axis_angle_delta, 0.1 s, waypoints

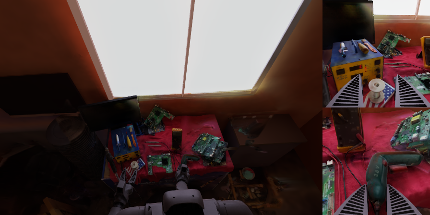R 374 -104 25, 69 -19 -70, -27 -96 0, 38. L 321 286 172, 91 -15 -37, -17 -99 0, 68. Camera -58 60 1324, 63 -1 -78, -6 -100 -3

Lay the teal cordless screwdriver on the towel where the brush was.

right position: 0.1 -0.2 0.1; rotation: -0.09 -0.56 -0.82 0.1; gripper: 0.0
left position: -0.1 0.0 -0.1; rotation: -0.38 -0.90 -0.23 0.1; gripper: 7.0
